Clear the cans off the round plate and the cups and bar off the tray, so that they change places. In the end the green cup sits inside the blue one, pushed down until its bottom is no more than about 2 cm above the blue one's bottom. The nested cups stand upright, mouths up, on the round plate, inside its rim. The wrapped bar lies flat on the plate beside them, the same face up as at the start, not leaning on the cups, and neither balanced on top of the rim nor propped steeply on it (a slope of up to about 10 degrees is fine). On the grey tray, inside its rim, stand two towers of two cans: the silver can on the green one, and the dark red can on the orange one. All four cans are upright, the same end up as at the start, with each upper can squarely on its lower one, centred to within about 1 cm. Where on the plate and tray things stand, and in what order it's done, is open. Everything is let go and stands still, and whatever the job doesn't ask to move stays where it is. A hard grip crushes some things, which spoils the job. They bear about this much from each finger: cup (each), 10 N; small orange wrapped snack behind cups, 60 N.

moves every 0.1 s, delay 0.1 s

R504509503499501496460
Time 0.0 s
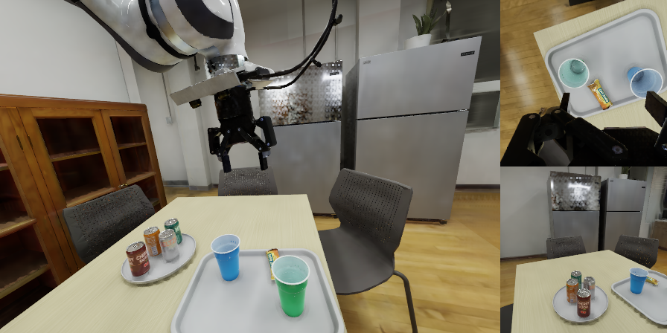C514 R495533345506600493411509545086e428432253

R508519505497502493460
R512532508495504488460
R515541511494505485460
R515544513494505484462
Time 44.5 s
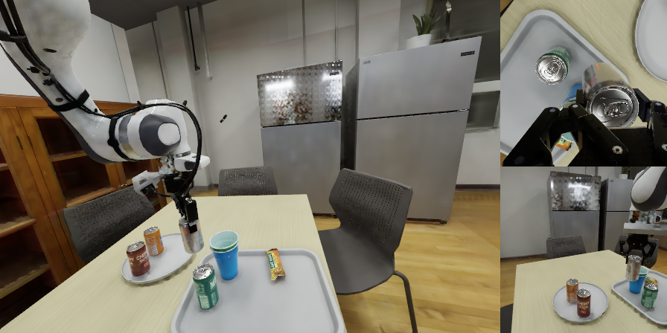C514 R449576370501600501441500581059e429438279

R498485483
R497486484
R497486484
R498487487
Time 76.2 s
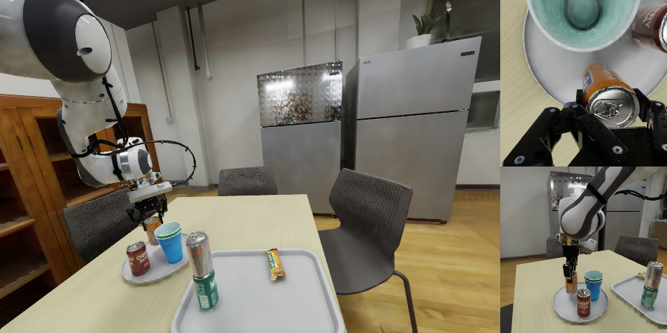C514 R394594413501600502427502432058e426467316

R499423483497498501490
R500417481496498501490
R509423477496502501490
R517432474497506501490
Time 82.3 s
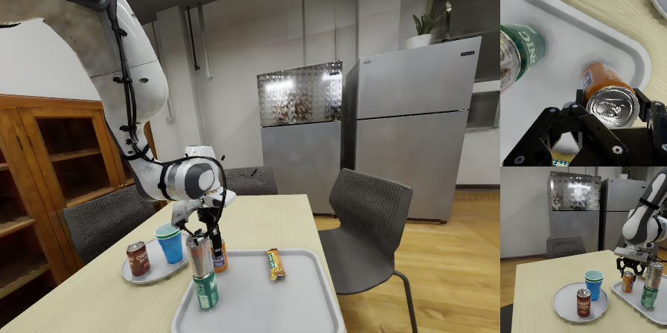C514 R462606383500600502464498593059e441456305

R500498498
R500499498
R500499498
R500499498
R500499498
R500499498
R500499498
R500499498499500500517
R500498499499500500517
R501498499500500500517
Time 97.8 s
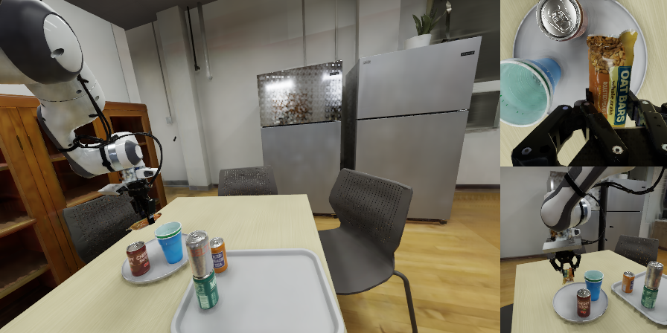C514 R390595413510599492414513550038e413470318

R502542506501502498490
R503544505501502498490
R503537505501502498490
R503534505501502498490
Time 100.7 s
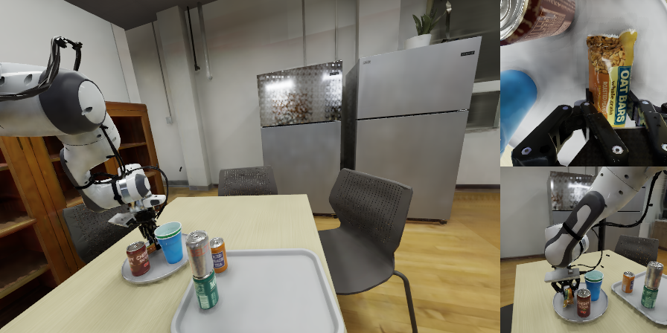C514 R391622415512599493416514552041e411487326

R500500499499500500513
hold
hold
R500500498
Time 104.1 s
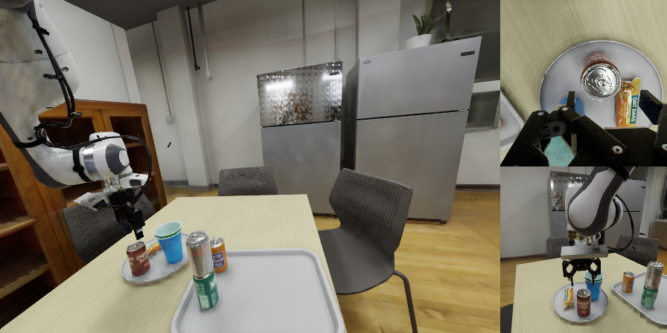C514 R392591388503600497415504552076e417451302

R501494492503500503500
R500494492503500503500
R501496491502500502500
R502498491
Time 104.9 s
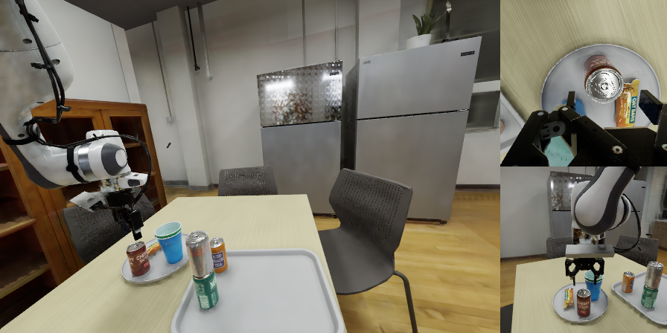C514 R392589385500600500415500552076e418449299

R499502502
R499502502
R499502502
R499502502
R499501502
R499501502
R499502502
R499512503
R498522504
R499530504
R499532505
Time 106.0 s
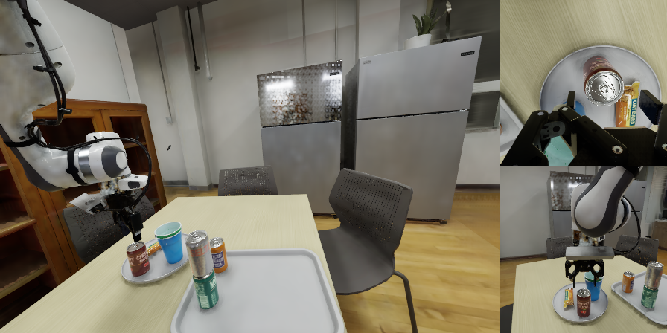C514 R392592385500600500415500552076e418450301

R501530506
R502525507
R503520507
R503515507
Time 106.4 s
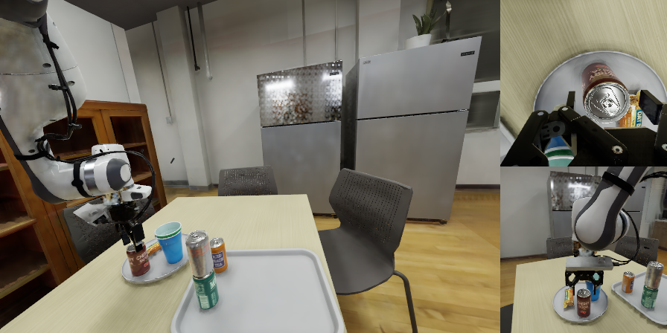C514 R391601385498600499415499553076e418454306

R503513507
R503511506501499497500
R504510506501499497500
R504510505501499497500
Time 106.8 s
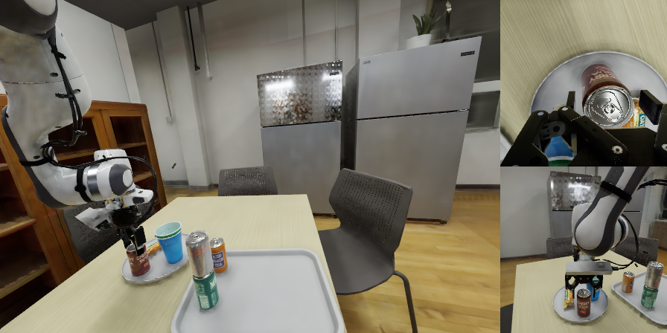C514 R391604385497600499415499553076e418456308

R504509504501499497500
R504507504501499497500
R504505504501500497500
R504503505501500497500
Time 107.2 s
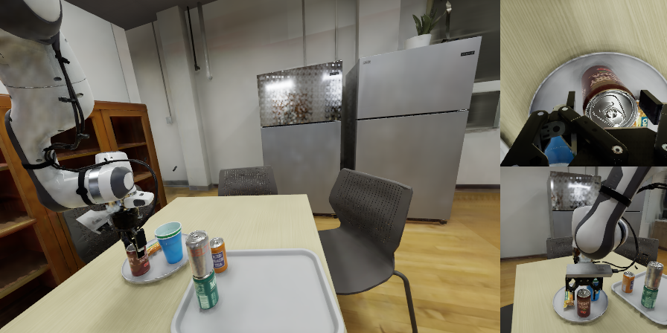C514 R391606385497600498415499553076e418457309

R504502505501499497500
R503502505501499497460
R503502505501499497460
R503503504501500497460
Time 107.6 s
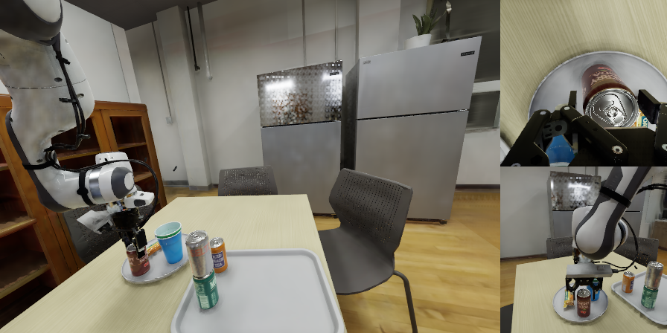C514 R391606385498600499415499552067e418457309

R502502502501501498460
R501502501500501499460
R501502501500501500460
R502502501500501500460
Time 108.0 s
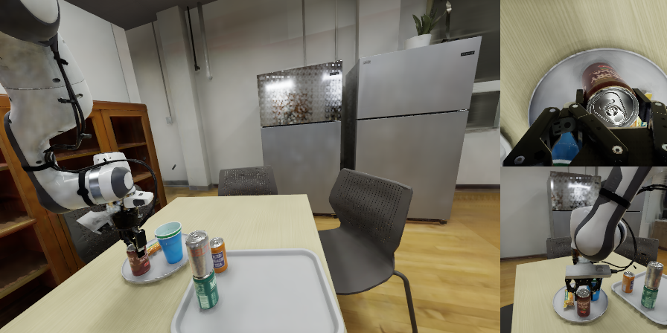C514 R391606386500600500415500552059e417457309

R501502500
R501502500
R501502499
R501502499
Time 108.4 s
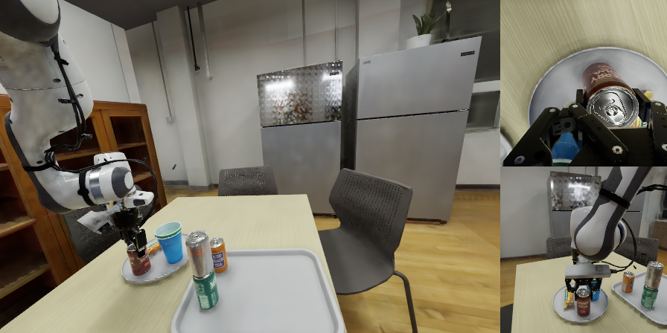C514 R392606386500600500415500553059e417457309

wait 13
R501490499
R501479499
R501457499
R501434499
R500413497
R498422494
R497417490
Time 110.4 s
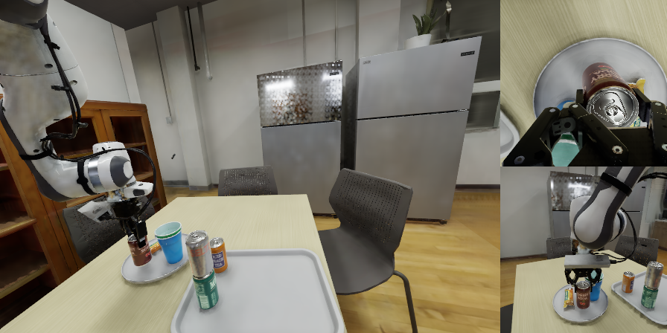C514 R393593389501600501416500554059e418452303

R506419487498498501490
R516417485497497502490
R530431485498497502490
R538446486498497502490
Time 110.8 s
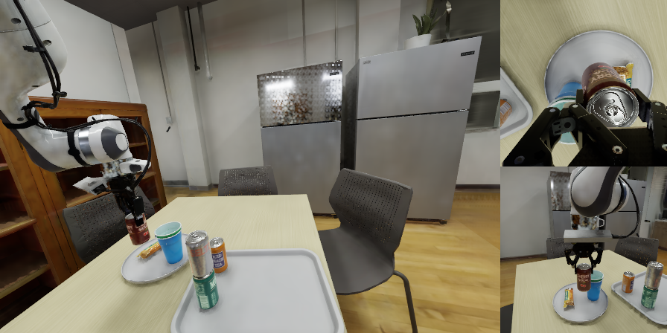C514 R397574390502600501416501554059e419445294

R542461485498498502490
R529474483497498502490
R529482483497498502490
R529485484498497503490
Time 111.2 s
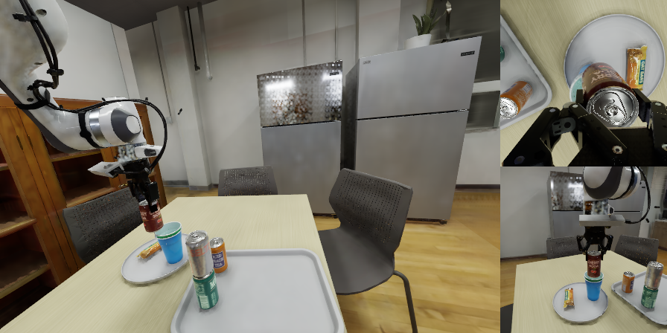C514 R411569391502600501416501554059e423442289

R535486485498497503490
R528485486499497503490
R529485488499498503490
R530485489499498503490
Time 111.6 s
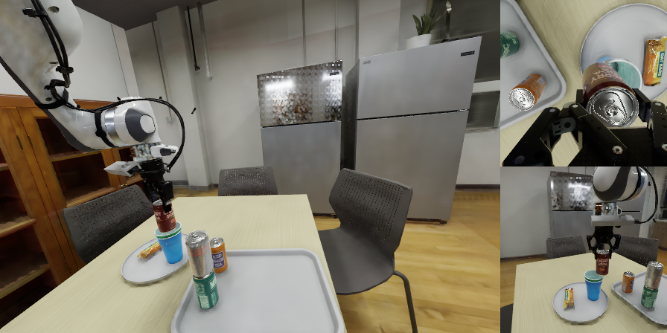C514 R423570390502600500416502554059e425442289

R534486490499497503490
R526486490500497503490
R526488492500498503490
R522490493500498503490
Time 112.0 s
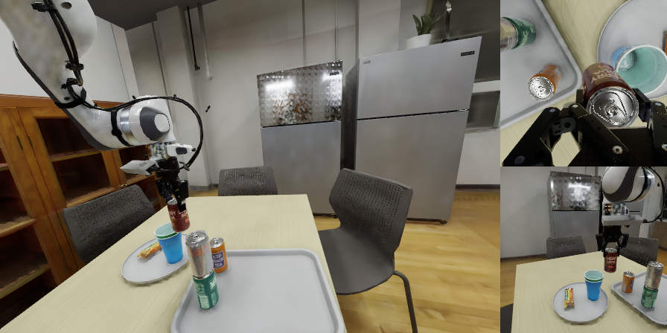C514 R435570390503600500416503554059e428442289

R521491494500497503490
R518492496500497504490
R514492498500497504490
R508494500501498504490
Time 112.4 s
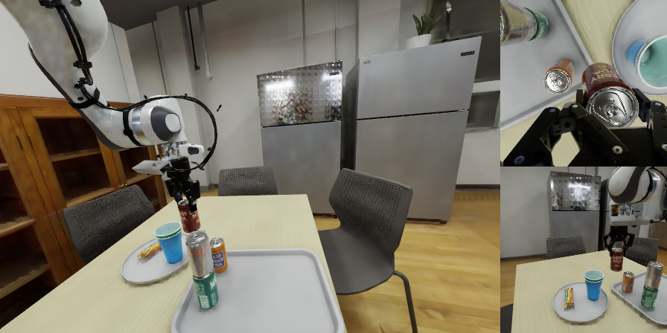C514 R443571388503600498416503554059e430442289

R504494502501498503490
R500495503502498503490
R499495503502498503490
R500494503502497503490
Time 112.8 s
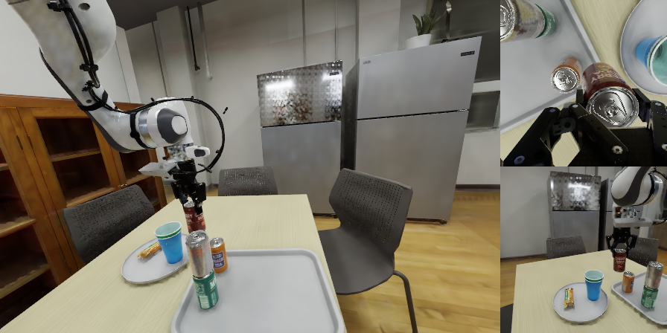C514 R446573388503600498416503554059e431443290

R501494503501497503490
R501493503501498503490
R499491504502498503490
R496490504502498503490
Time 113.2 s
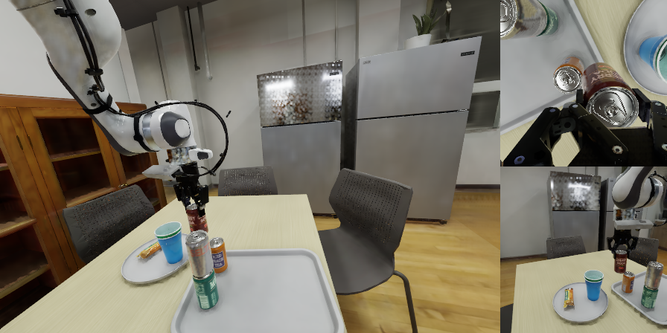C514 R448575388503600498416503554059e432444291

R494488504502497503490
R494487503502497503490
R494487503502498503490
R494487503502498503490
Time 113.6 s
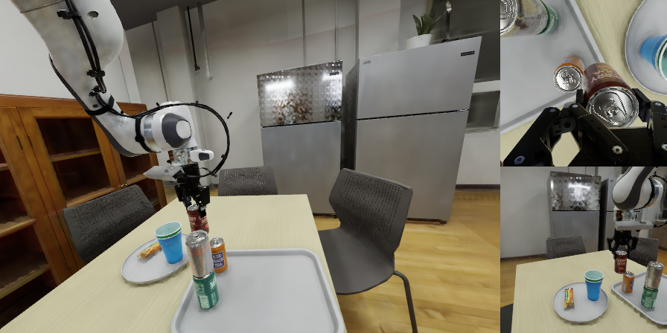C514 R448575388502600498416503554059e432444291

R494487502501498503490
R495489500
R496491497
R497494495
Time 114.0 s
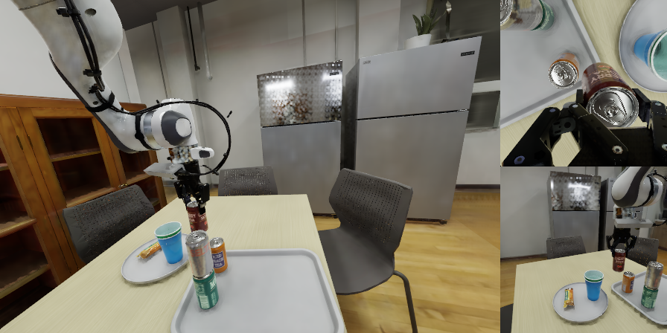C514 R448573390500600500415500552059e432444291

R498498494
R498500494
R499501495
R499502496
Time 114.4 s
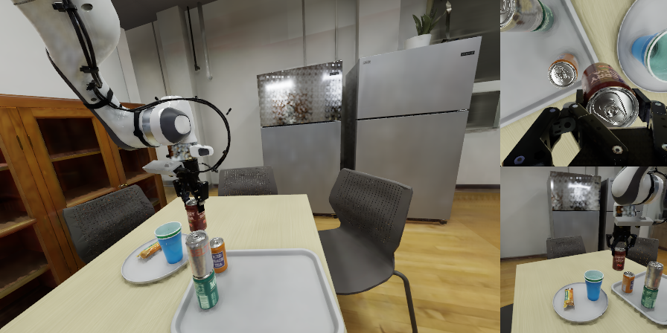C514 R447572389500600500415500552059e432443290

R500501497
hold
hold
hold
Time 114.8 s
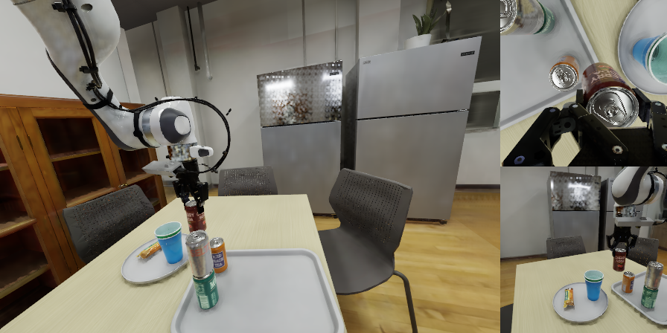C514 R447572388500600499415500552059e432443290

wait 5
R508503497
R515505494
R525507489501500500490
R530508488
R531508489
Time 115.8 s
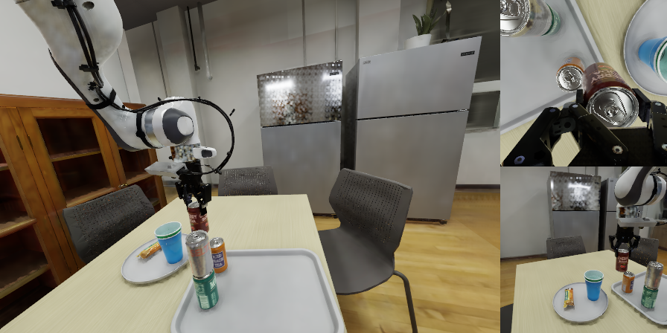C514 R452574385499600498415501553059e433443289

R523506494503500500490
R518507496504500500490
R514507498504499500490
R512507498503499500490
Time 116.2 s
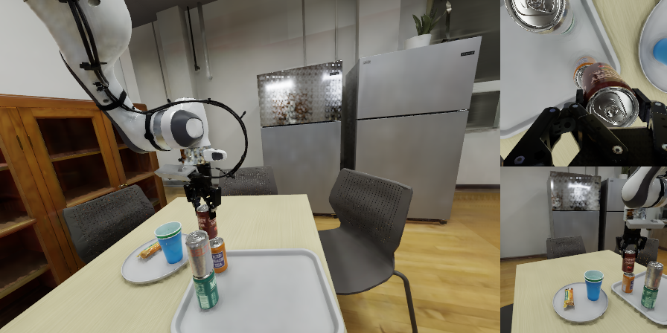C514 R458575382498600498415500553059e435443289

R512506499503499499490
R510505501503499499490
R508507503503499499490
R506509503
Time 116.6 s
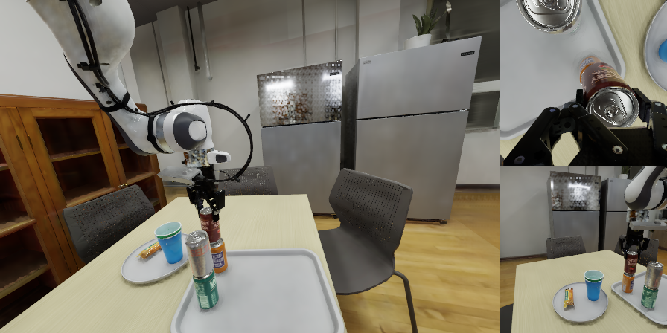C514 R460577381498600499415499553059e436443288

R506511504
R505512504
R505510505
R505509506
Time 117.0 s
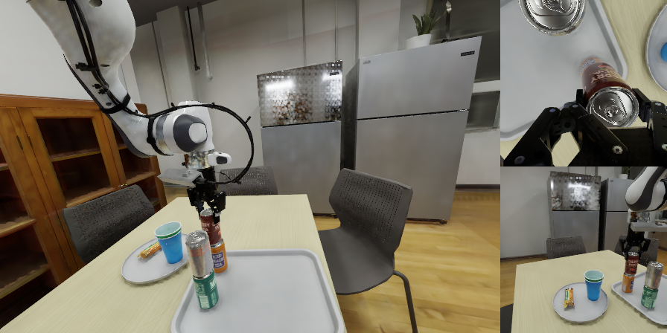C514 R460578380498600499415499553059e436443288

R505508507
R505507508
R505507508
R505507506
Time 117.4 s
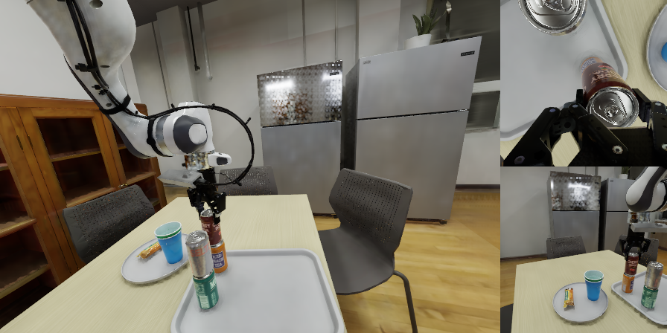C514 R461578380498600500415499552059e436443288

R503505505
R501503504
R499501503
R499500503
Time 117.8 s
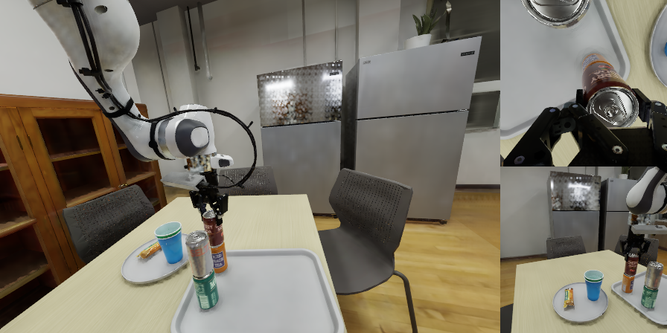C514 R462580381499600501415498552059e436444289

R499500503
R499500502
hold
hold
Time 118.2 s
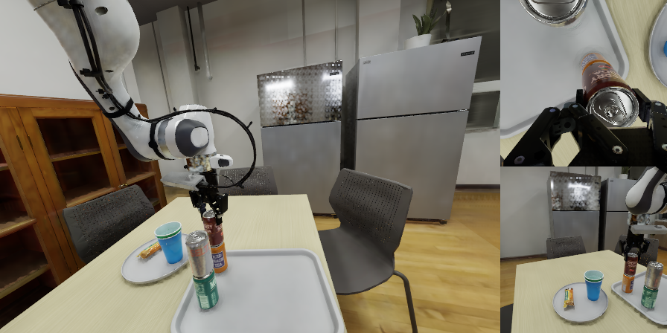C514 R462580382499600501415498552059e436444290

hold
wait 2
R500500499499501500517
R500500499500501500517
R500500499499501500517
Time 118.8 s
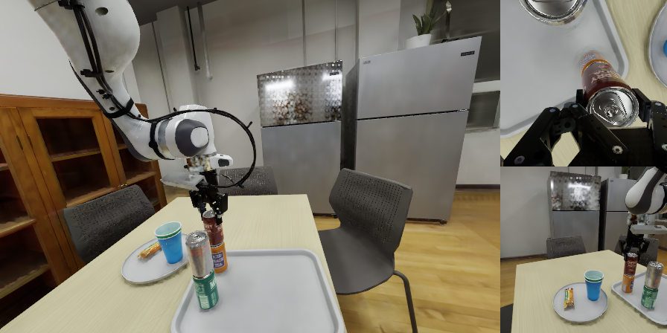C514 R462580382499600501415498552061e436444290

R500500499499500500511
hold
R499501498
R499501498
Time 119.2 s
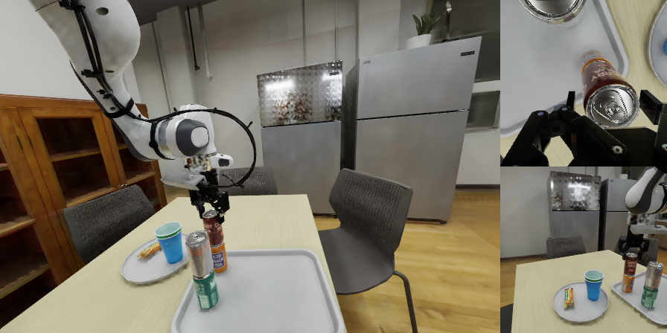C514 R462580382499600501415498552076e436444290

hold
hold
hold
hold
hold
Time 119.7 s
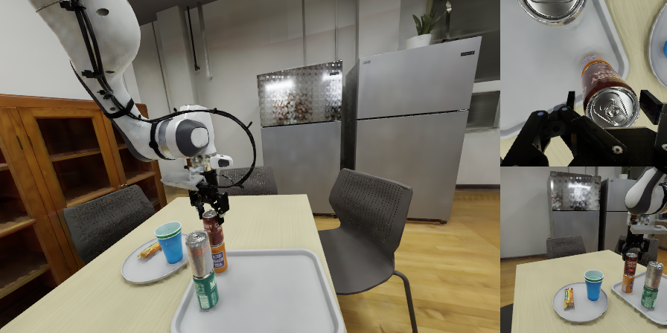C514 R462580382499600501415498552076e436444290

R501491500
R501483499
R501467499
R500453498
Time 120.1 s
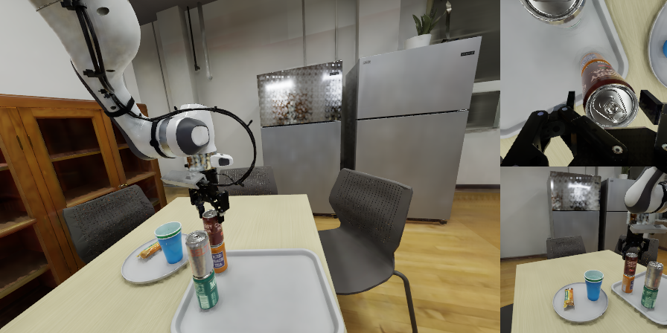C514 R462578382499600500415499552076e436443289

R500442497501500500511
R499437496501500500511
R498445495501500500509
R497455494
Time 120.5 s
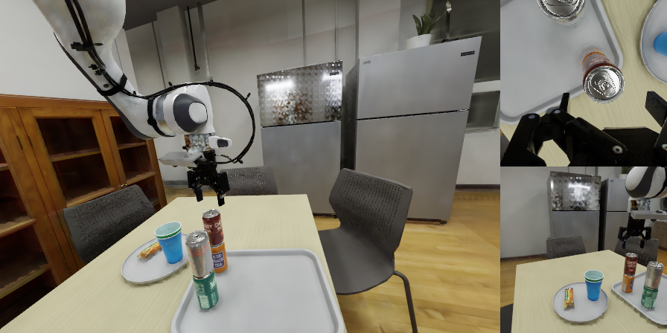C514 R463562383499600500415499552087e434440283

R496473494
R496486495
R496495496
R496499497
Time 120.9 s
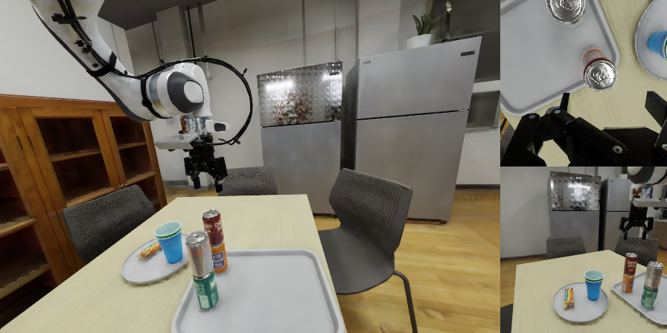C514 R463555382500600500415500552087e432438279

R497499497
R497499497
R497499497
R498499497
R498499497
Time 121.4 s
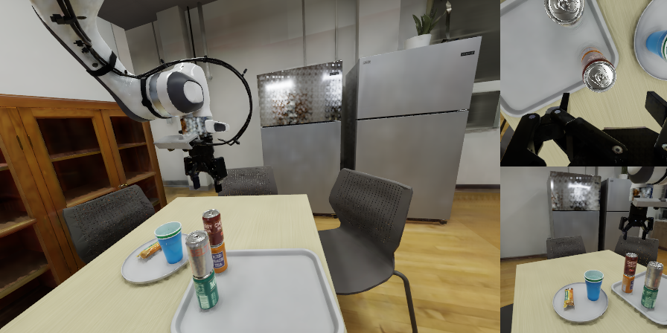C514 R462555382499600500415499553087e432438278

R498499497
R499499497
R499499498
hold
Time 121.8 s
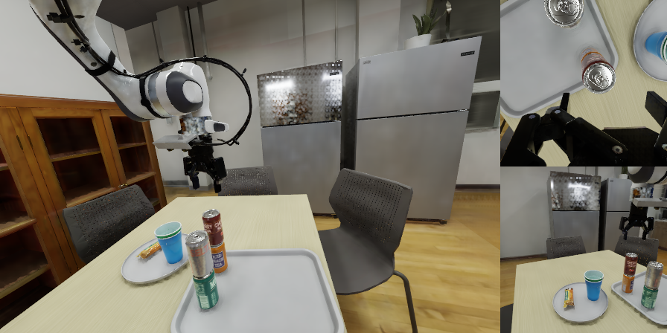C514 R462555382499600500415499552087e432437278

hold
hold
hold
hold
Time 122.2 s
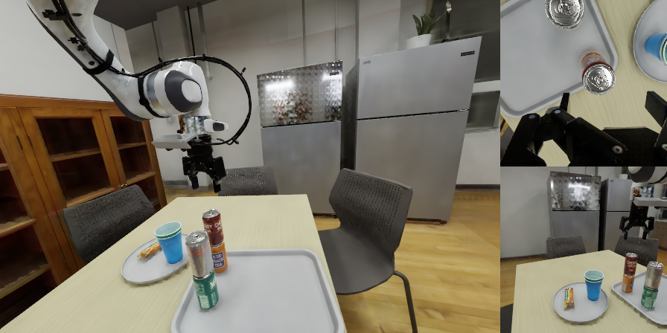C514 R462555381499600500415499552087e432437277

hold
hold
hold
hold
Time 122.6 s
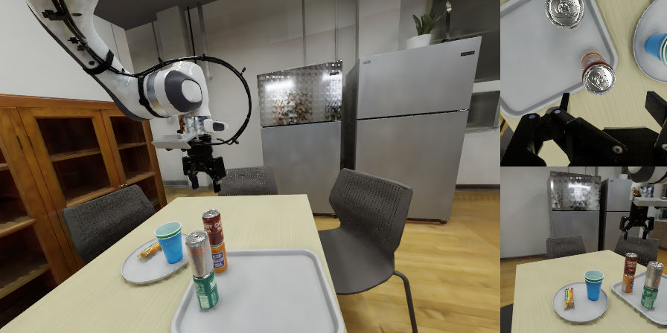C514 R462555381499600500415499552087e432437277

hold
hold
hold
hold
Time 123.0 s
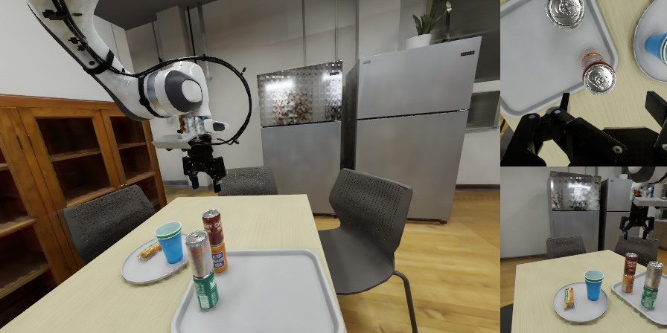C514 R462555381499600500415499552087e432437277

hold
hold
hold
hold
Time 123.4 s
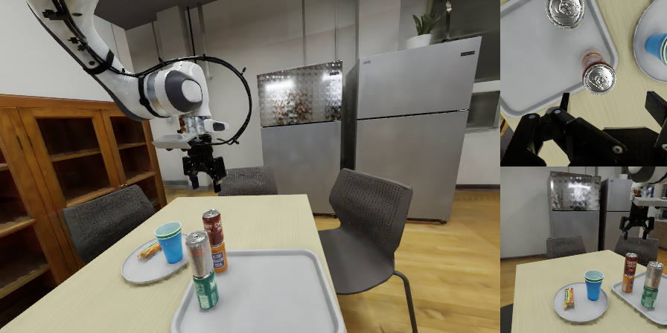C514 R462555381499600500415499552087e432437277

done
